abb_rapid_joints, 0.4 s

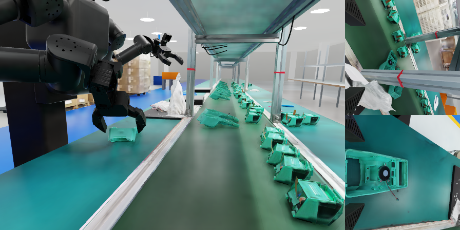R joints 24 -58 6 -134 -2 20 69, 226 -133 35, -14 63 -77, 98 21 -1, 108. L joints 41 40 81 -116 24 40 -83, 276 556 278, 72 -38 -58, -50 -86 -6, 108. Camera 560 -832 238, -22 96 -18, 97 23 0
T_ROB_R: MoveAbsJ [23.8,-57.8,6.4,-134.5,-1.7,19.6,69.0], vmax, fine, tool0;
T_ROB_R: g_MoveTo 107.8;
T_ROB_L: MoveAbsJ [41.1,39.9,81.1,-115.7,24.2,40.4,-83.2], vmax, fine, tool0;
T_ROB_L: g_MoveTo 107.8;

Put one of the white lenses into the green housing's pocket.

T_ROB_R: MoveAbsJ [31.0,-60.6,-10.9,-135.0,-9.5,17.2,75.3], vmax, fine, tool0;
